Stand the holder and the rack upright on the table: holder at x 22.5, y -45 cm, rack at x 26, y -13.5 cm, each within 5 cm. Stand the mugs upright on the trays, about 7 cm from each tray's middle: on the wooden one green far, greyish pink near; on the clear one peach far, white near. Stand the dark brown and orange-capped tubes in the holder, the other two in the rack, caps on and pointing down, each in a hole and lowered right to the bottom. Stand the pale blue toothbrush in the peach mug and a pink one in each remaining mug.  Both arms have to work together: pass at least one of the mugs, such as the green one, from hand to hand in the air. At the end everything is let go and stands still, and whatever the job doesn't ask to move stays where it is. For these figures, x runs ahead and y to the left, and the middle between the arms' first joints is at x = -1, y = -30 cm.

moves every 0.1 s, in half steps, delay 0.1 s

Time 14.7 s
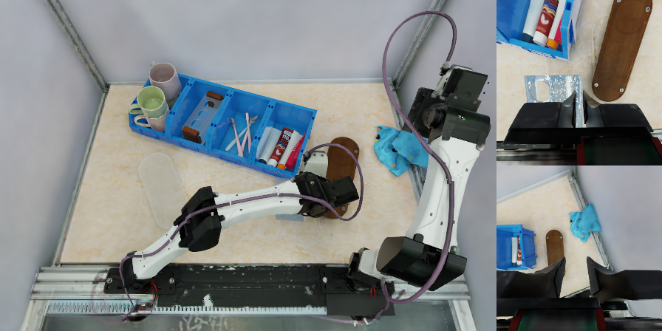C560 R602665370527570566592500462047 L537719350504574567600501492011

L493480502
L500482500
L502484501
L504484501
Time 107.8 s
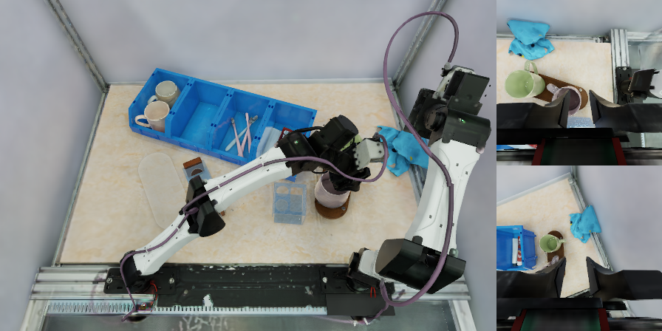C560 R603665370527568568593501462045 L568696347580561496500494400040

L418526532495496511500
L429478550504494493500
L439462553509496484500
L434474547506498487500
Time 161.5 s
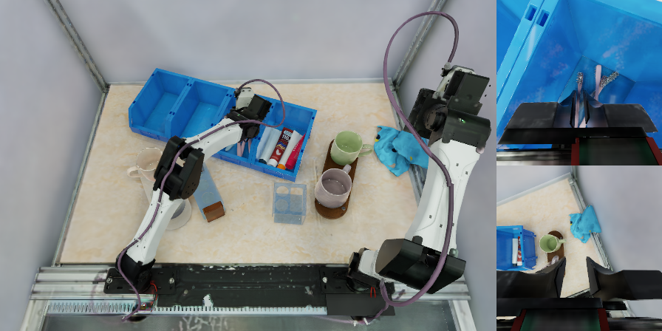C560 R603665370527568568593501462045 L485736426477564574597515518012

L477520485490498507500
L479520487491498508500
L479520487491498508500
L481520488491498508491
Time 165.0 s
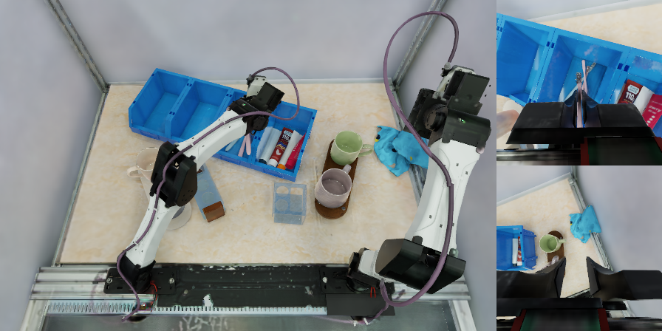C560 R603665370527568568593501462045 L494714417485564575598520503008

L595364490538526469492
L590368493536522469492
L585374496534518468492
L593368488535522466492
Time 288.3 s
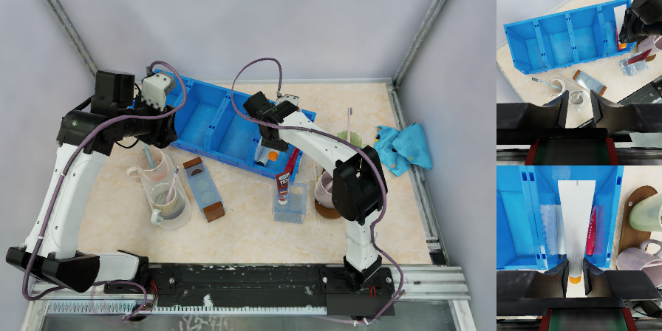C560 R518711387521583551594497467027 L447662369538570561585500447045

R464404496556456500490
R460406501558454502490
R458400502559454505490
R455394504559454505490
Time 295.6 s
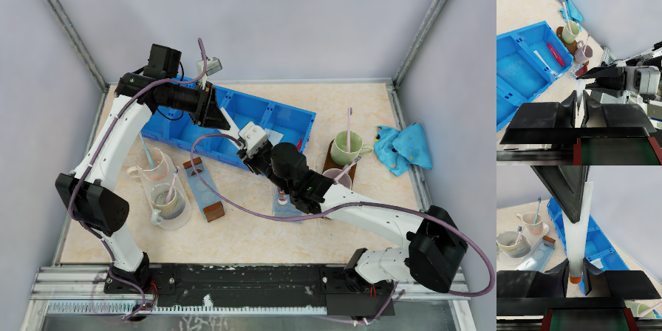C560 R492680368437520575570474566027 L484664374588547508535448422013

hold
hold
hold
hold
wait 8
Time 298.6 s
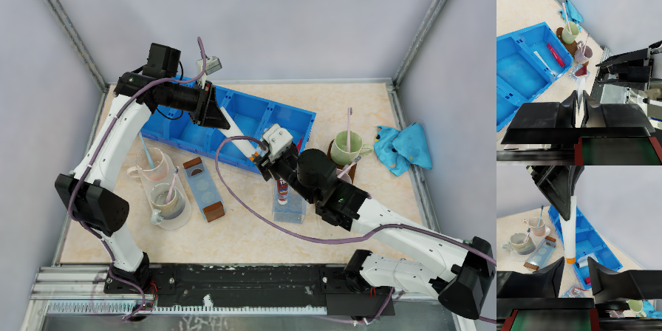C560 R504670359438516577573477564051 L484663374588547508535448422012

R608528515473538498500 L500518485504500509490
R609516513475540501500 L512528460510500517490
R605504512478538504500 L520536437514500525490
R601494511480538505500 L529534423521498529490
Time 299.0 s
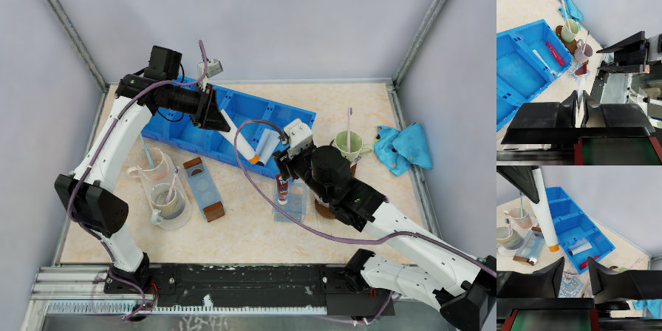C560 R519673361451527583582483554051 L485666371587549506535448422012

R599492510480536505500 L530524427526496531490
R599494510480536505500 L526526439528492531490
R571498506484526504500 L513526470520488525490
R568500503484524506500 L520534481519484526490
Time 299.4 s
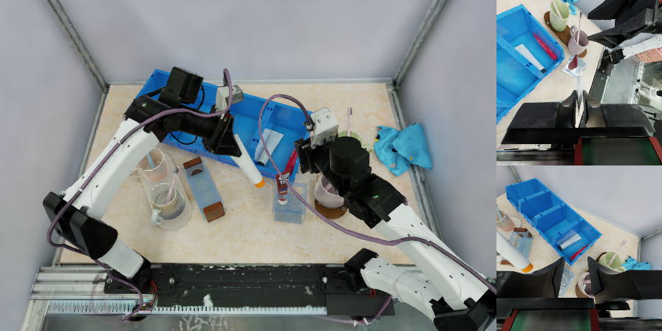C560 R534672364467533588591488539051 L492668355582558505534460415012

R572498502482524505500 L531538486521484529490
R586492506481530507500 L542540479524484532490
R592488506481532507500 L557538475526486533490
R586494504481528507500 L559538490526484533490
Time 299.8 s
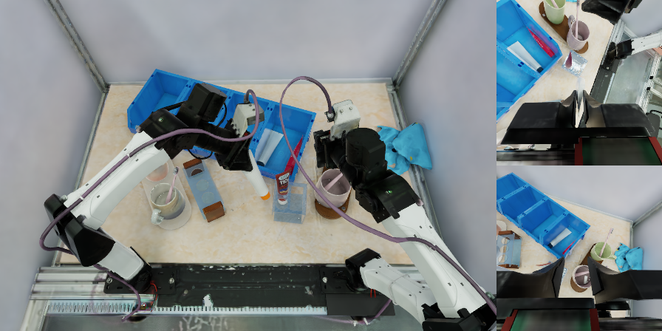C560 R546670365479539590596492526051 L499672348575566508536471411012

R584500504477528506500 L565542506528480533490
R556506502482518505500 L547534526522480525490
R551504503484518506500 L550530529524480524490
R558502502484518506500 L555522526526480524490
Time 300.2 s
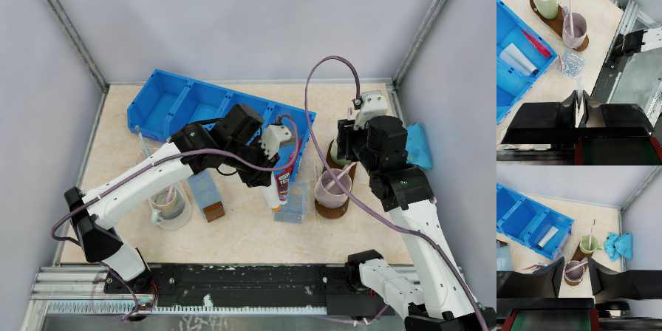C560 R559669366492546589599495511051 L510678341566574513537483409012

R576496505481526507500 L571518521530484525490
R563494506486522504500 L558520515524486524490
R561496505486520506500 L522524519517484520490
R565500505484522506500 L489516530512482516490
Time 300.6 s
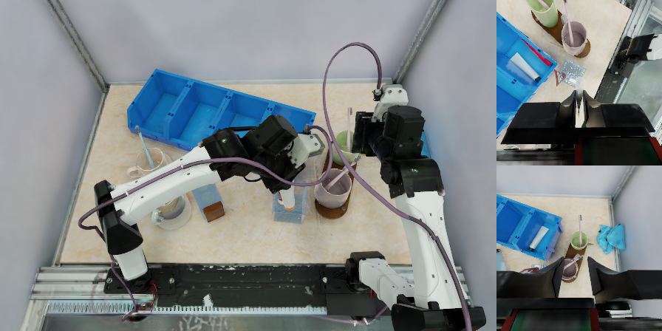C560 R570669368502552585600498499051 L522680339561577519537493407012

R581496507481526507500 L479504536512482510490
R590494507482530505496 L485500531510484507490
R586496506482528505500 L487498530510486507490
R579498502482526505500 L487498530510486507490
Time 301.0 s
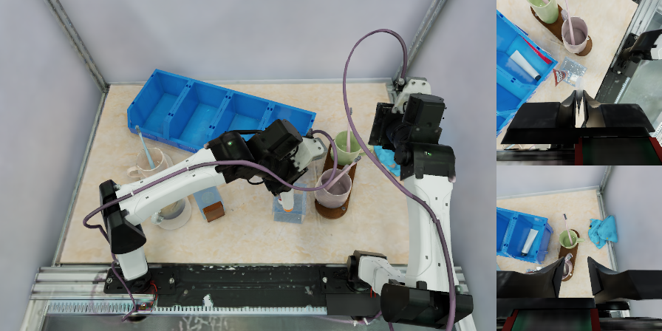C560 R583667369513559580599500484049 L521682340558579521539496408012

R556500500484518504500 L488498526508488507490
R546502499486514504500 L491502522507490504490
R540502499489512503500 L494508515505492506490
R542500500489512503500 L497510510
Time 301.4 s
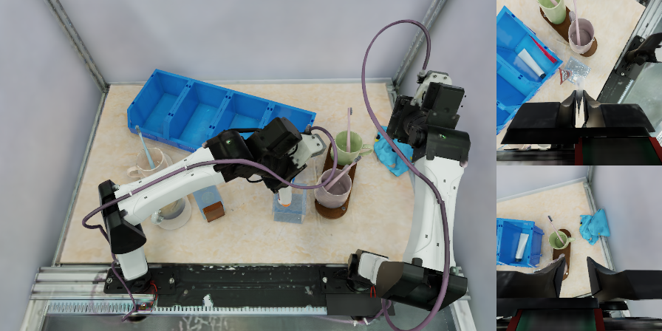C560 R592667370520564574596501473048 L520680342556578526543500410012

R539498501491512502500 L499508504
R531500501491510502500 L502504501
R525500499494508500500
R523500499494508500500 L503494497
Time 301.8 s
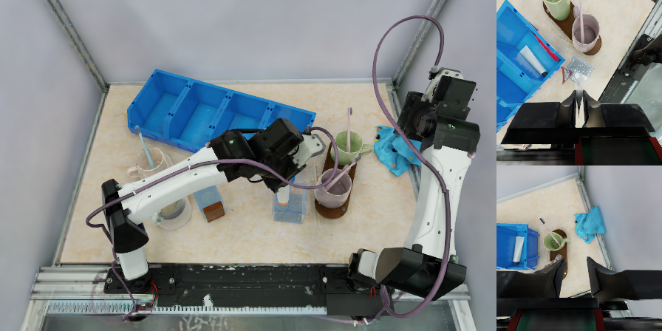C560 R598666371524567570594501467048 L520682343553580528545501411012

R525500499494508500500 L503494497
R527498500494508500500 L501496496
R525498501494508500500 L501496496
R517500499496506499500 L501496498
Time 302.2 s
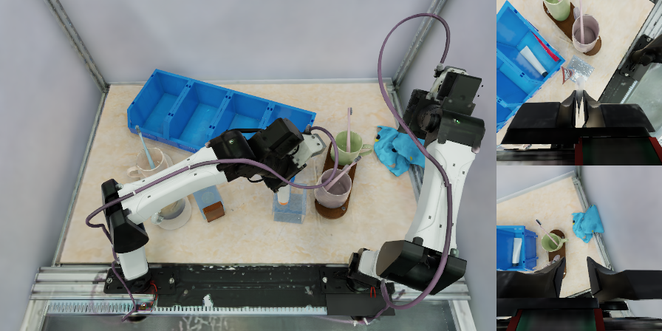C560 R600666371525569568593501464048 L520682344553580528545501411012

R511500497 L501496498
R509500496
R509500496
R509500496
R507500496
R507500498
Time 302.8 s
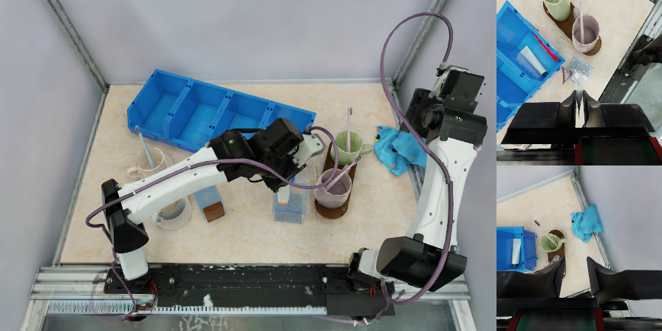C560 R601666371526570567593501463048 L520682344553580528545501411012

R504500499
R504500499
R504500499
R504500501
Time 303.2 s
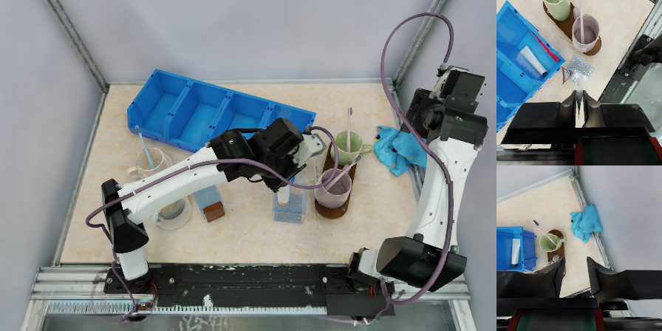C560 R602666371526570567593501463048 L520682344553580528545501411012

hold
hold
hold
hold
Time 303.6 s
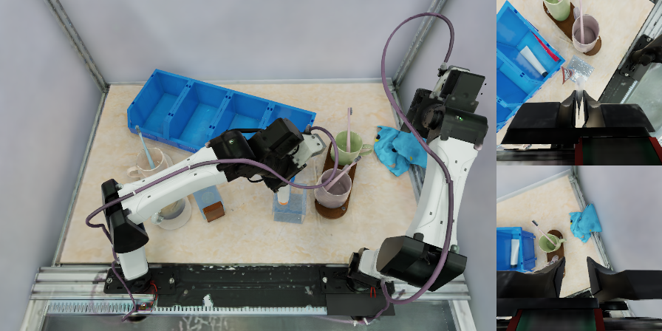C560 R602666371527570566593500462048 L520682344553580528545501411012

hold
L500504500
L500510500
L499512502
L498518501
L496524501
L495524503
L495514503
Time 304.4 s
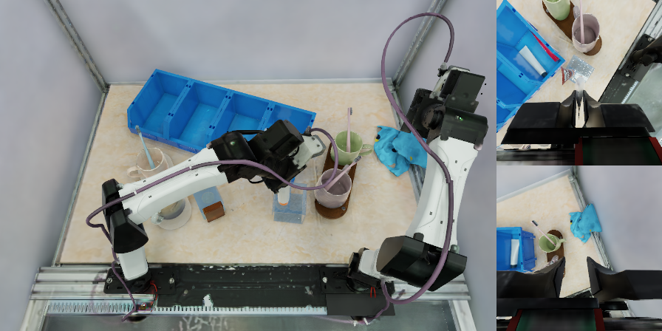C560 R602666371527570566593500462048 L520684344553580528545501411012

L497506503
L497504503
L496504501
L494506500
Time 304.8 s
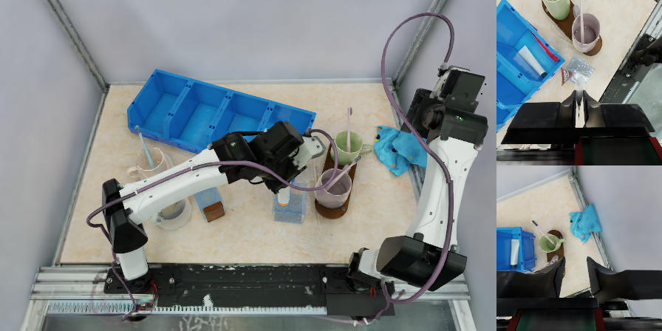C560 R602666371527570566593500462048 L520685344554580528545501411012

L494506500
L498504501
hold
hold
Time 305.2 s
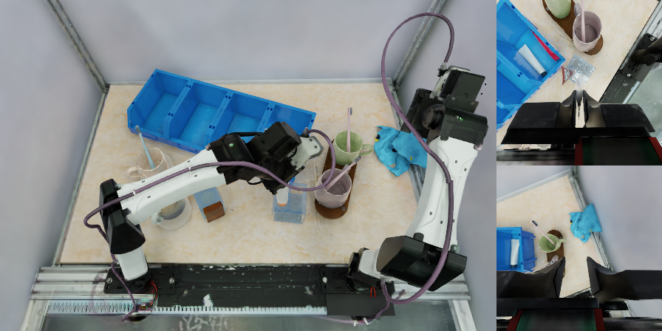C560 R602666371527570566593500462048 L519685344554579529545501411012

hold
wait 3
L499506498
L497508497
L499512498
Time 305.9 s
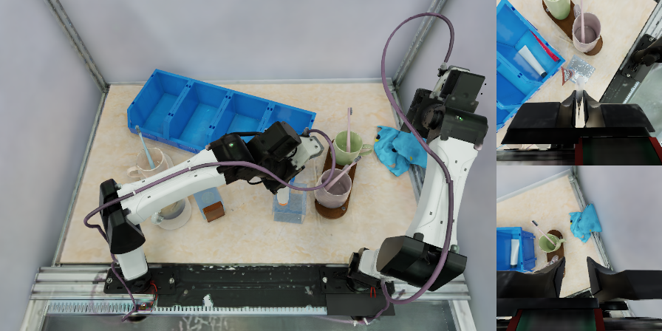C560 R602666371527570566593500462048 L519686344554579528545501411012

L498508499
L502504501
L502502501
L502502501
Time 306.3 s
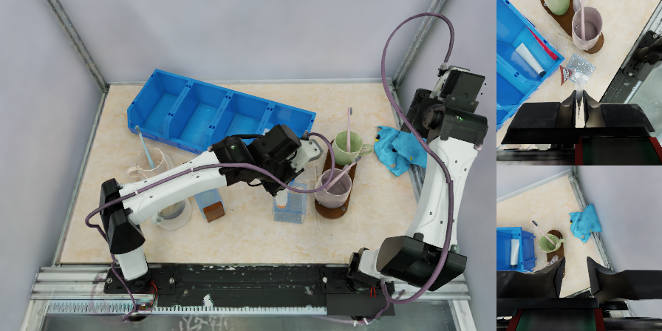C560 R602666371527570566593500462048 L519688344553580528545501411012

L502502501
L502502501
L502502501
L502504501
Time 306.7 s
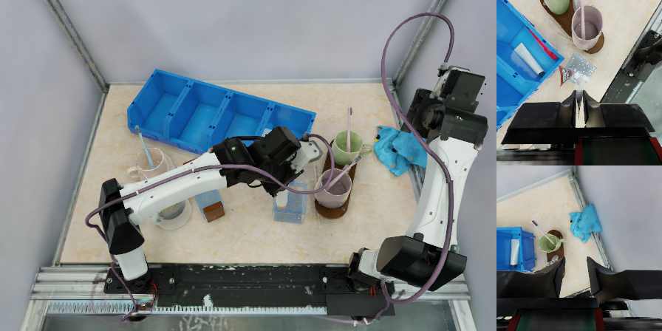C560 R602666371527570566593500462048 L519690344553580528545501411012

L502506501
L502510501
L502510501
L504510501
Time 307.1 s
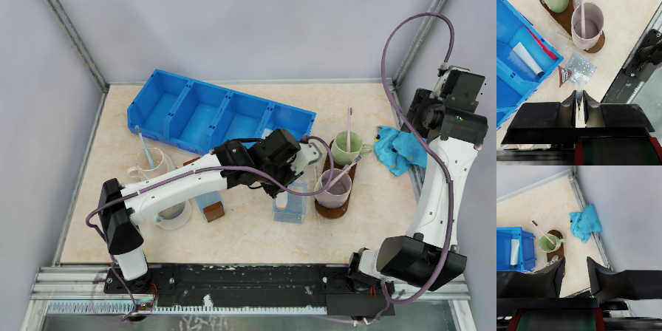C560 R602666371527570566593500462048 L519692344553580528545501411012

L503508503
L505508504
L503510503
L503512503
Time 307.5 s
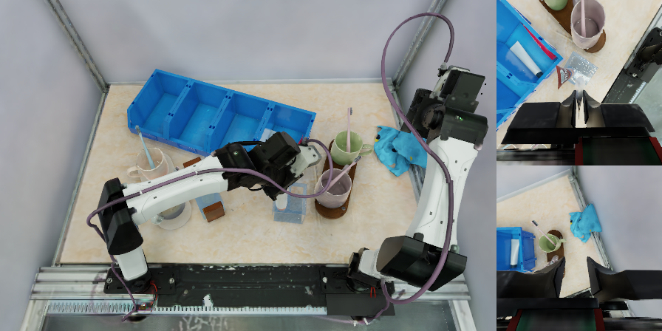C560 R602666371527570566593500462048 L519695344553580528545501411012

L503506503
L503506503501498498490
L503506503
L503512503500498500490
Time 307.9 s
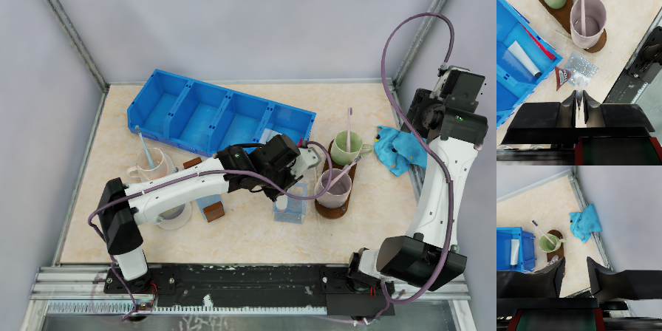C560 R602666371527570566593500462048 L520697344553580528545501411012

L503516503
L503518503499498502490
L503516503
L503520503
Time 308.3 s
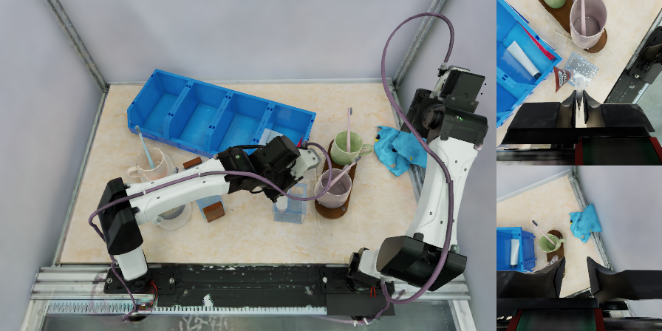C560 R602666371527570566593500462048 L520698344553580528545501411012

L503524503499498504490
L503530503
L503532503496498505490
L505536504496498505490
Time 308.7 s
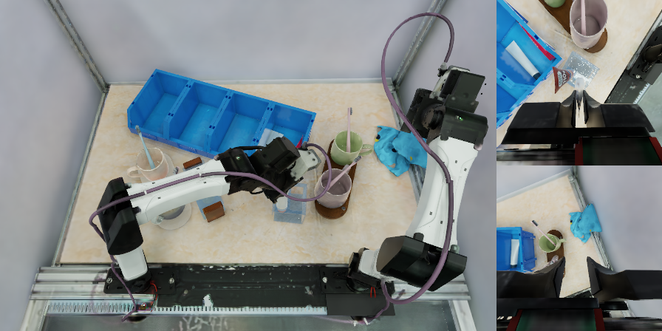C560 R602666371527570566593500462048 L520699344553580528545501411012

L505532504496498505490
L505538504496498507490
L505542504496498507490
L505548504495498509490
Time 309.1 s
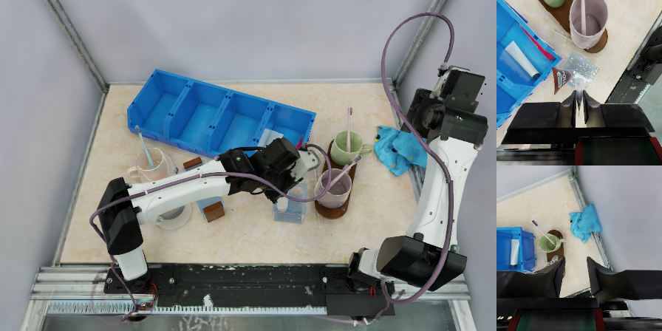C560 R602666371527570566593500462048 L520700344554580528545501411012

L505554504495498509490
L505554504495498509490
L505548504495498509490
L505544504496498507490
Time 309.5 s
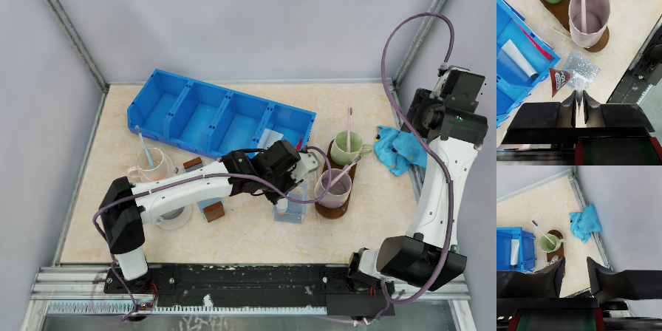C560 R602666371527570566593500462048 L520703344553581527545501411012

L505542504496498507490
L503544503496498505490
L501546502496498507490
L501542502496498507490
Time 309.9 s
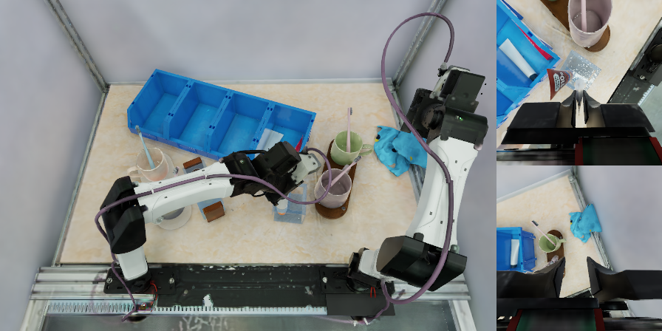C560 R602666371527570566593500462048 L521705344552581527545501411012

L503534503496498505490
L503532503496498505490
L501532502496498507490
L501532502496498507490
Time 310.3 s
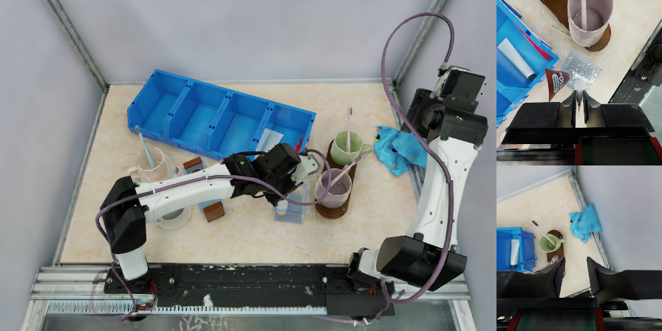C560 R602666371527570566593500462048 L521706344552581527545501411012

L501528502496498505490
L501518502
L498512501
L498512499
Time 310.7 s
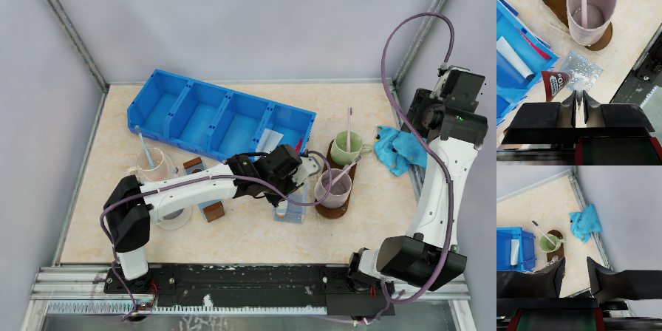C560 R602666371527570566593500462048 L521708345551582527545501411012

L500500500500500500490
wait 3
L500500500500500500514
L500500500500500500514
L500500500500500500513
hold
L498494499
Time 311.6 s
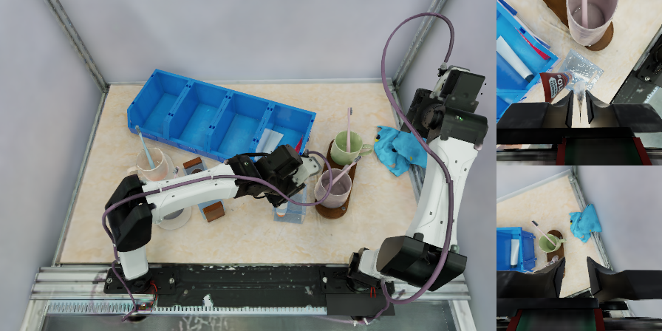C560 R602666371527570566593500462048 L521709345551582526545501411024

L499494498
L498494499
R474510505498500501500 L498494499
R449522510495500503500 L498494499
R427532514493502504500 L493478496
R419544512491506504500 L489460495
R427546508491512504500 L488444492
